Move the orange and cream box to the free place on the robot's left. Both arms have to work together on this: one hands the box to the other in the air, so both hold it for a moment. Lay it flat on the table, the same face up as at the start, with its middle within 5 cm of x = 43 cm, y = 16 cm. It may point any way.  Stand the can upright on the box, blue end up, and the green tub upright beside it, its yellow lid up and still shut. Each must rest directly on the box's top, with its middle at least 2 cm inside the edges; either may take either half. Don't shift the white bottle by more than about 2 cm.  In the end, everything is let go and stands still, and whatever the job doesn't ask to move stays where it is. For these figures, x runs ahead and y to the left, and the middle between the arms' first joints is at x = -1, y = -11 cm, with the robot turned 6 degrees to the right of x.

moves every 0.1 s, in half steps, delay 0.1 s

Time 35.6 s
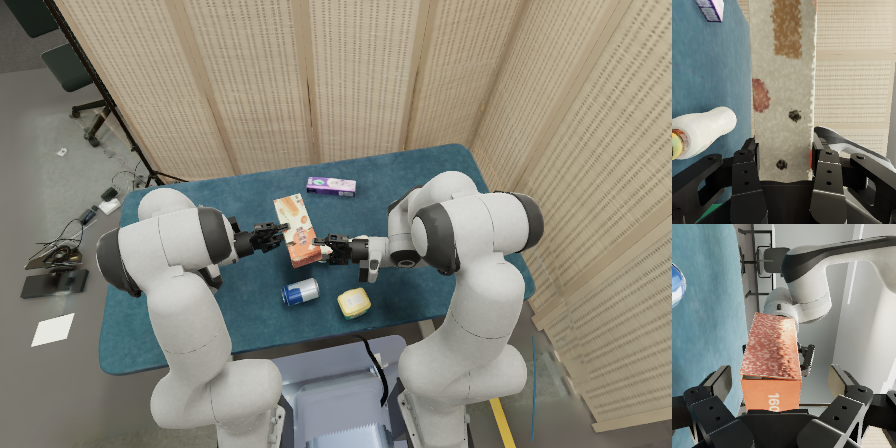C557 R478747390400501505499400500085e557639338 L460748408594500534500400500039e424644333

R584500497 L503500496
R572494492
R577486491504494499500 L474506487497502508490
R577482489507486495500 L445512478496500513490
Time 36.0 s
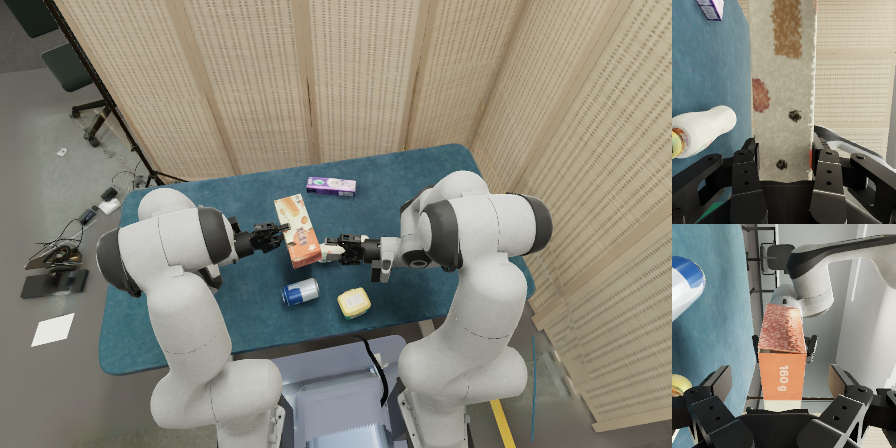C557 R489750391400503507497400501085e561639338 L460748407595500533500400500039e423644333

R581478490512482492500 L423516474493498519490
R578474497514478490500 L407518473492496523490
R571472502515476486500 L404518471491496527490
R560474505515474486500 L409516474489496529490
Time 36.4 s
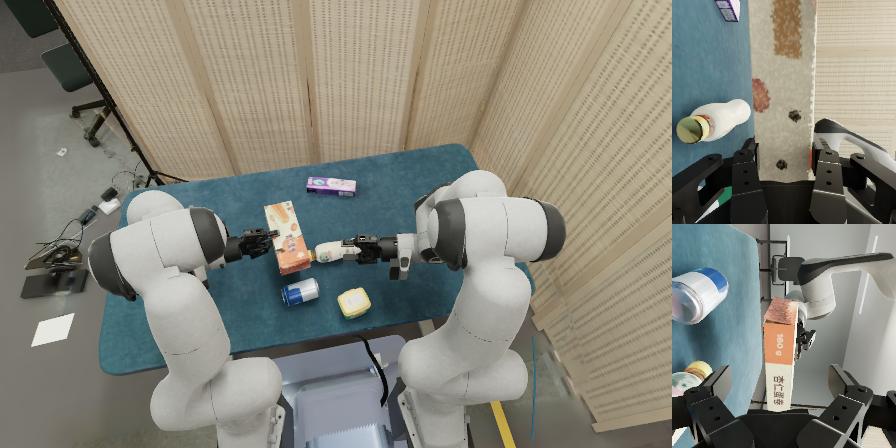C557 R502750390400510499491401495085e564637335 L448752402594508532508400502039e421643331

R556476504517472485500 L411514474489496529490
R556478504517470483500 L413514475489494529490
R556480504515470482500 L415512475489494527490
R558480506515472482500 L413514475489494527490
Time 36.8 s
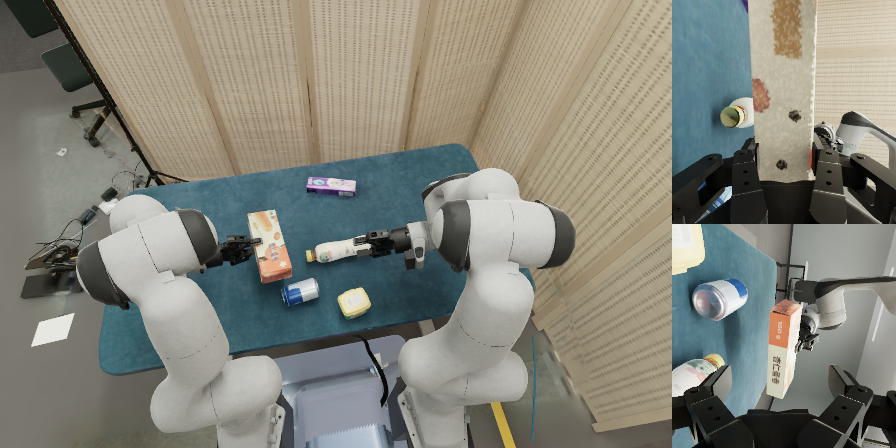C557 R509748391402518488483402486085e566636333 L436755398593519532518402505039e419642328

R560482506515472482500 L411516474487494526490
R558482504515472482500 L411516474487494526490
R562482505516470480500 L413522477489494527490
R564482503516470480500 L415530477489494527490
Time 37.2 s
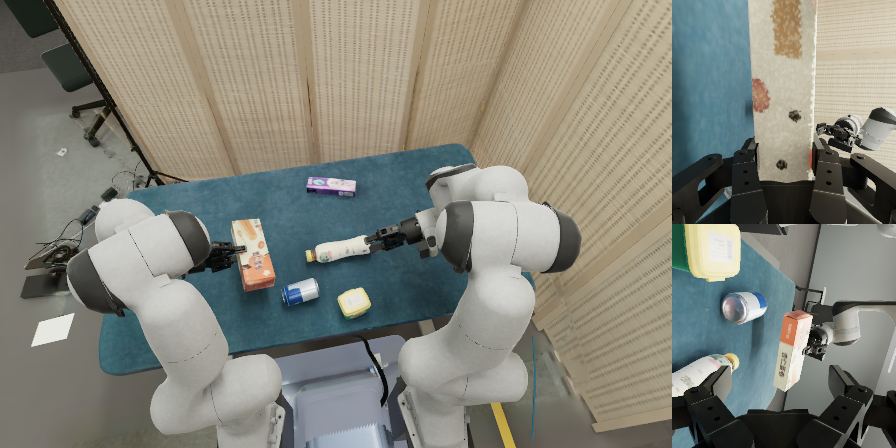C557 R520748392408531477475407475085e567635331 L422758392589532532530405510039e416641325

R560482505515472482500 L424532481490496523490
R564480505515470482500 L442552486493496519490
R568480504518468481500 L455572490493496515490
R559482502515472484500 L470576495494496511490
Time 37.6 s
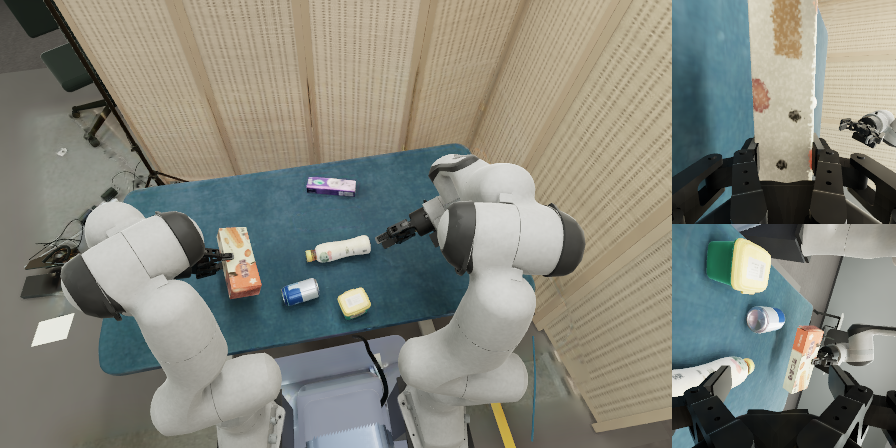C557 R529747394416544469468413464085e567635330 L413763389586540532537408514039e414642326

R565480501517468483500 L480588497496498510490
R575482501520464479500 L488594500499498508490
R585482501522460478500 L491584505501498506490
R590480506525458476500 L493574507501496506490
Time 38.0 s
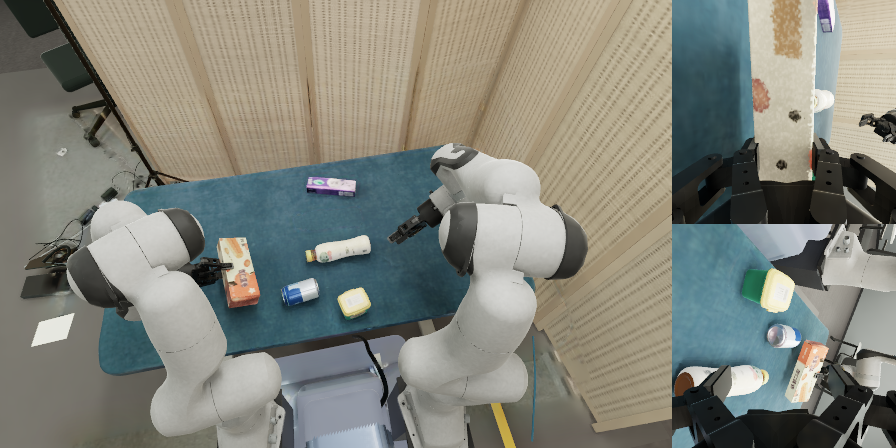C557 R540746395427557462463420452085e567634329 L412775386586542530539409515039e412646331

R594480506525456476500 L492556509501496506490
R594480506525456474500 L492542511503494507490
R594482506525456474500 L492526513503494507490
R594484508525456474500 L489516514503494507490
